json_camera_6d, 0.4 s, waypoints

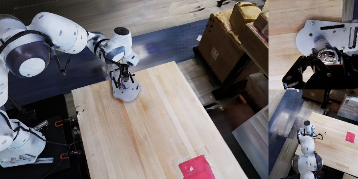R -58 -77 1131, -2 54 84, -25 -82 52, 54. Camera 1048, 0 -53 -85
{"arm": {"position": [-0.058, -0.077, 1.131], "rotation": [-0.968, 0.202, -0.149, -0.251, -0.817, 0.519], "gripper": 0.054}}

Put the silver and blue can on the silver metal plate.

{"arm": {"position": [-0.058, -0.077, 1.131], "rotation": [-0.968, 0.203, -0.147, -0.250, -0.818, 0.518], "gripper": 0.020}}
